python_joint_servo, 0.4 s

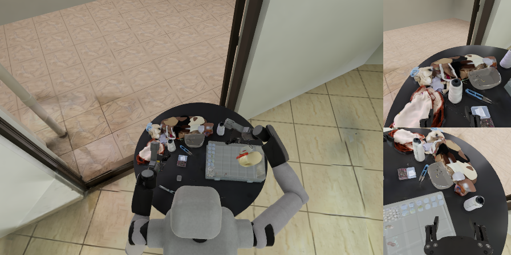R joints 57 50 -47 -86 17 42 61, 550 -178 198, 38 51 -78, 89 -42 17, 67. L joints 7 16 3 -126 -23 59 7, 474 214 128, 82 -12 -55, -14 -99 1, 70. Camera -106 22 1327, 53 1 -85, 1 -100 -1
right.servo_j([1.001, 0.881, -0.815, -1.499, 0.295, 0.730, 1.069])
right.gripper.move(0.067)
left.servo_j([0.124, 0.287, 0.047, -2.191, -0.402, 1.029, 0.127])
left.gripper.move(0.070)

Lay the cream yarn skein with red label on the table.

right.servo_j([1.168, 0.931, -0.951, -1.433, 0.181, 0.525, 1.365])
right.gripper.move(0.063)
